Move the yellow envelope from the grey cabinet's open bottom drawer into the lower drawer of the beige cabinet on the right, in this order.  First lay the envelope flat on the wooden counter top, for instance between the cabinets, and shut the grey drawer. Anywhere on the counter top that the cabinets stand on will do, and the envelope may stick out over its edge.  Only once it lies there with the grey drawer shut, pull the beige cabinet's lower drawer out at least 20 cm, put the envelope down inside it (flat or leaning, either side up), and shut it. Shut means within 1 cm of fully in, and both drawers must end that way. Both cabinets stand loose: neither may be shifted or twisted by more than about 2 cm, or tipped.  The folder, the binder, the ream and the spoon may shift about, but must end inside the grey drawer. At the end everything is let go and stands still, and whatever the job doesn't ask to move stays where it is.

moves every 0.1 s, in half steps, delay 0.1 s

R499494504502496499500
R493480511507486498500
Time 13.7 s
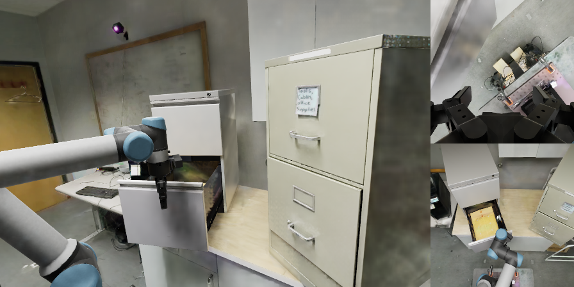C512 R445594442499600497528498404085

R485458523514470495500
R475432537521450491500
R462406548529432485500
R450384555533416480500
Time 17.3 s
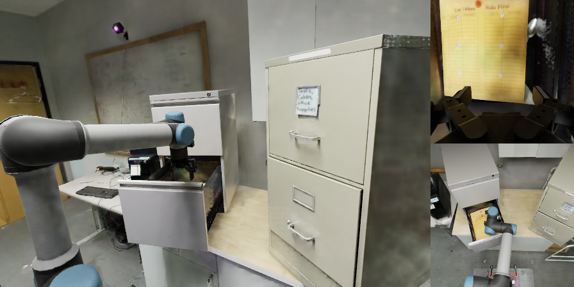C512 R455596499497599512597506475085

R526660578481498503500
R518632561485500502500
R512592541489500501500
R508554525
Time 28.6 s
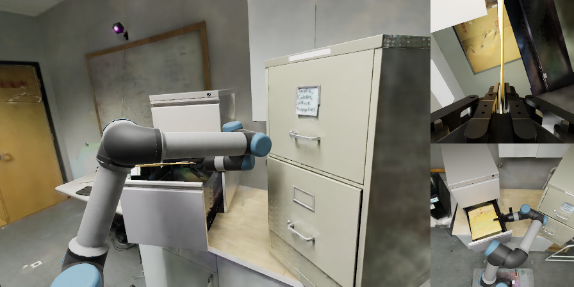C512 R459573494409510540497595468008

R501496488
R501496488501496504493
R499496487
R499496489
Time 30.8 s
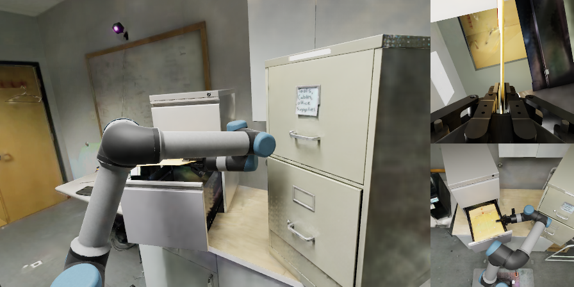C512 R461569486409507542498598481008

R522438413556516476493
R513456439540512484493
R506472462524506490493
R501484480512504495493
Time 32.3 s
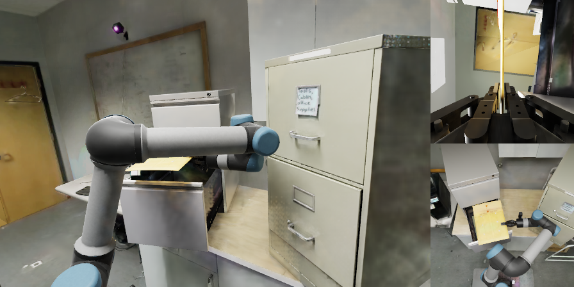C512 R465560473414503550509599509008

R625580364516528511493
R655606306523540515493
R627590334519534514493
R627600296525542513493
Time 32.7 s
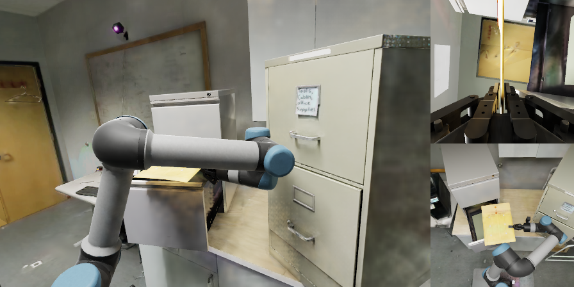C512 R478567459419497559507599514008

R614606266531548515493
R586586308526538511493
R575592282532544511493
R555590272535546508493
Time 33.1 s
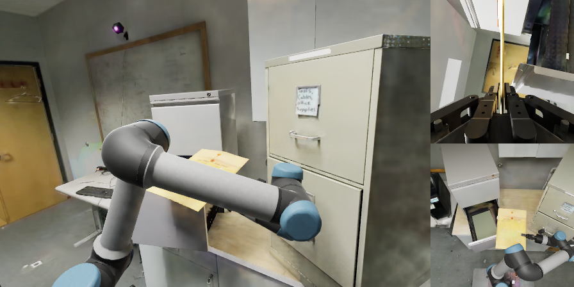C512 R492579435431486571504597524008

R537590268538550506493
R520580284536548504493
R508562330529538502493
R500542386520526501493
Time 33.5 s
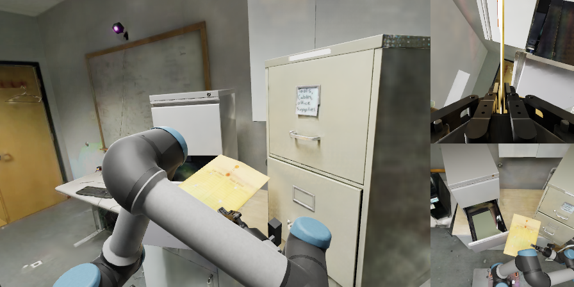C512 R497588408446473580508593536008

R500526434512516501493
R499516465506508502493
R500510484
R500508492
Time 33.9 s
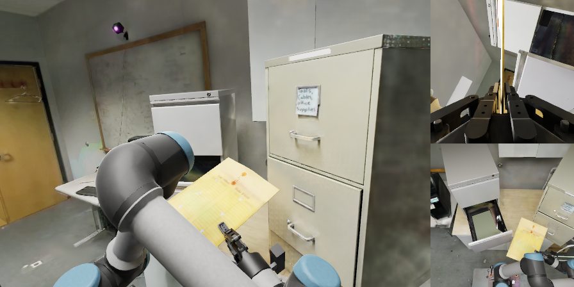C512 R497592398453468582511590541008

R501506496
R501506498
R501504498
hold
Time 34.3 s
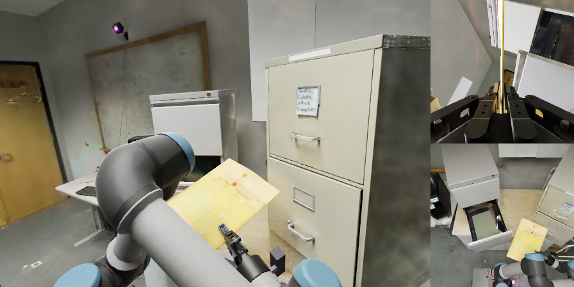C512 R497593397454468583511590541008

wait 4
R502506501
R502530501496502501493
R502562501489504501493
R501602498482506503493
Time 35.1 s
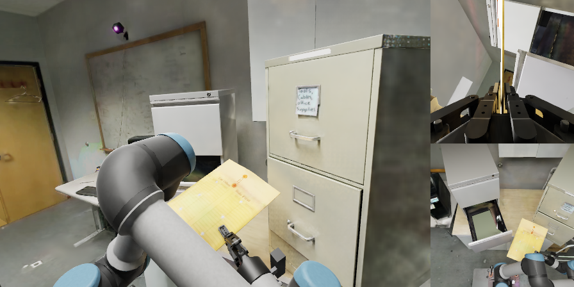C512 R497594397454468583511591541008

R501640498476508506493
R499672498469512508493
R498696499466516511493
R496710499463518513493
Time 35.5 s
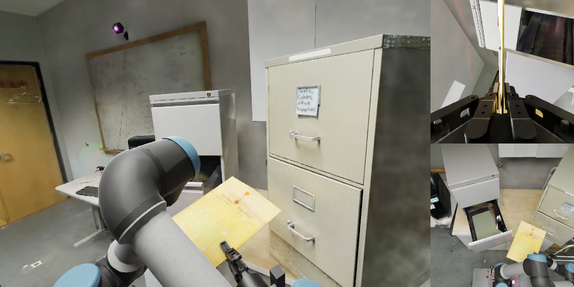C512 R497609397457475587510594532008

R494714500463520515493
R493710502463522515493
R491698504465524515493
R491678504467524514493
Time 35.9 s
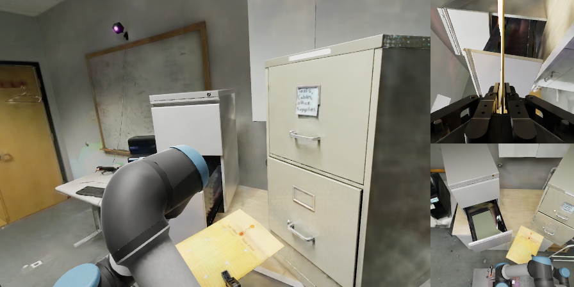C512 R496635396465487593506598516008

R491654504472522513493
R493624504476518512493
R495590503483514510493
R497556503490510506493
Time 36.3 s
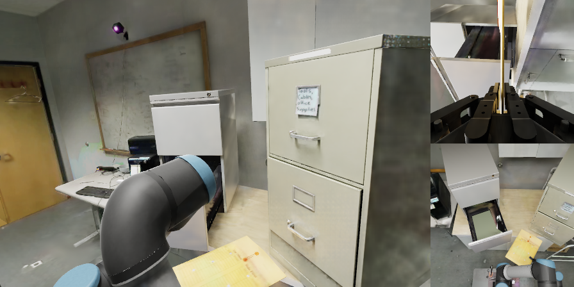C512 R495654397474497596502600504008

R499532502495506503493
R499516502
R500508500
hold
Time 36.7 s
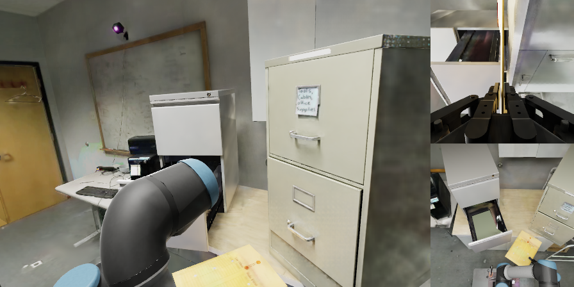C512 R495659397477500597500600500008

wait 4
R502500517
R503506563500502500493
R500512627500504500493
R490518694500506500493
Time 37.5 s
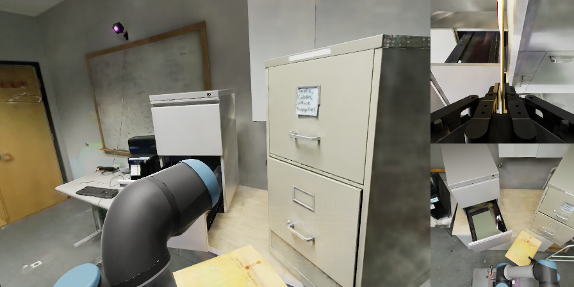C512 R495660400478500597500600500008

R474520746500508500493
R473516704
R456514714498506499493
R441512706498506499493
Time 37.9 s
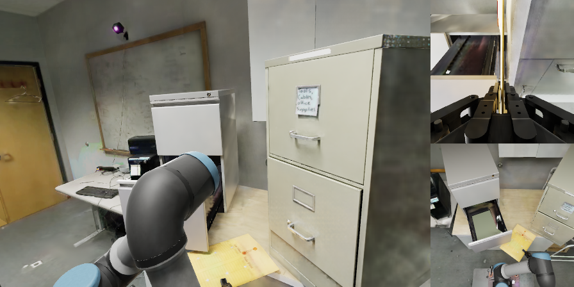C512 R493663424481499598499600501008

R432510695
R437506661
R453502609
R469500566
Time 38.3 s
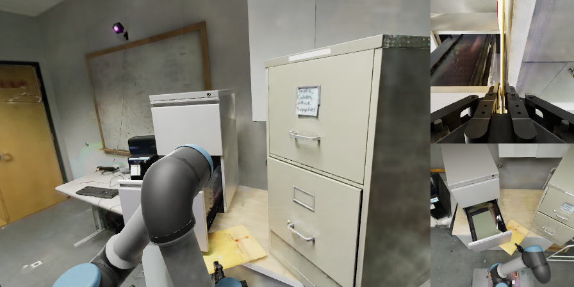C512 R487664447483500599499600500008

R482498535
R491498516
R495496509
R499496504
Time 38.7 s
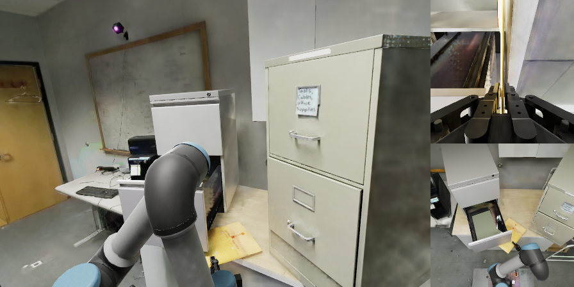C512 R484665453483500599499600500008

R499496502
hold
hold
hold
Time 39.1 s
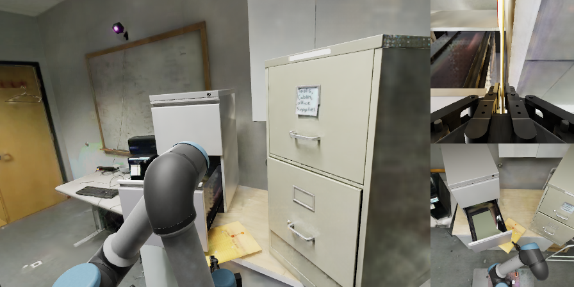C512 R484664453483500599500600500008

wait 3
R509502507500504500493
R515504514
R517504515
R519504520
R521506520500504500493
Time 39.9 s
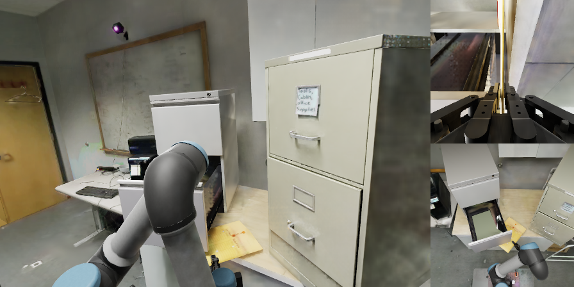C512 R485664454484500599500600500008

R521506520
R521506520
R519506520502504501493
R518506517
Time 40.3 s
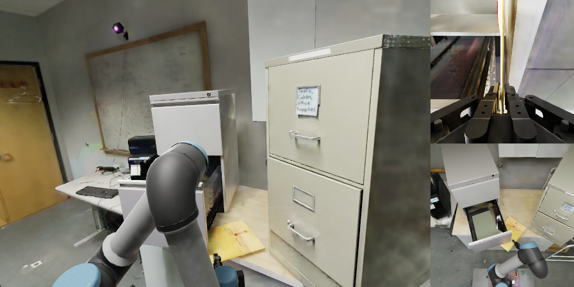C512 R487664456485500599501600500008

R516506517
R513504514499504502493
R513506514
R511506511
